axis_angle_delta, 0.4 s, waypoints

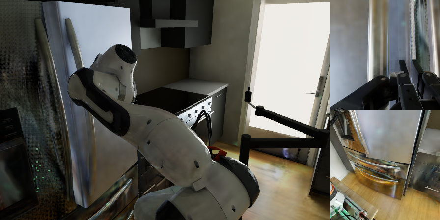R 423 72 526, 84 8 -53, -9 100 -1, 11. Camera -406 456 789, 65 -68 -34, -72 -69 0

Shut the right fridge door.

position: 2.5 -0.9 -0.4; rotation: 0.00 0.00 -1.00 2.4; gripper: 1.1
